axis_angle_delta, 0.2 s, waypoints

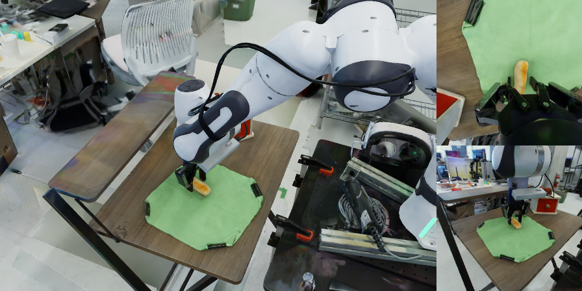R 620 105 19, 0 -1 -100, 23 97 -1, 54. Camera 204 800 874, 33 -67 -66, -90 -44 0

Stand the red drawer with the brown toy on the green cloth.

position: -0.4 -0.5 1.4; rotation: 0.26 -0.53 -0.81 0.8; gripper: 5.4
